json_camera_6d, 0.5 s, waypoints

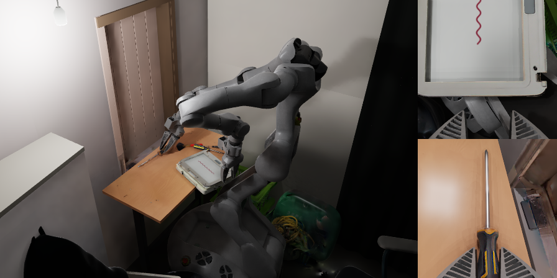R -253 58 2184, -49 82 29, -72 -57 40, 25. L 94 190 1907, -9 74 67, 81 -34 48, 49. Camera 1308, 0 -83 -56
{"right": {"position": [-0.253, 0.058, 2.184], "rotation": [-0.495, 0.011, -0.869, -0.719, -0.566, 0.403], "gripper": 0.025}, "left": {"position": [0.094, 0.190, 1.907], "rotation": [-0.581, -0.583, 0.569, 0.809, -0.336, 0.482], "gripper": 0.049}}

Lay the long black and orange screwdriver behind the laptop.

{"right": {"position": [-0.254, 0.060, 2.184], "rotation": [-0.494, 0.010, -0.869, -0.719, -0.567, 0.402], "gripper": 0.040}, "left": {"position": [0.094, 0.190, 1.907], "rotation": [-0.580, -0.583, 0.569, 0.810, -0.336, 0.482], "gripper": 0.051}}
